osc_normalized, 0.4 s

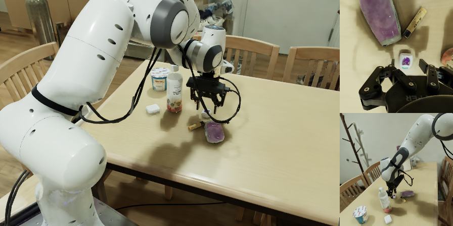R 690 11 28, -1 0 -100, -21 98 1, 68. Camera -225 -425 732, 67 45 -58, 56 -83 0

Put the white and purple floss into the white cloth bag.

[0.004, 0.000, -0.043, 0.000, 0.000, 0.000, -0.56]
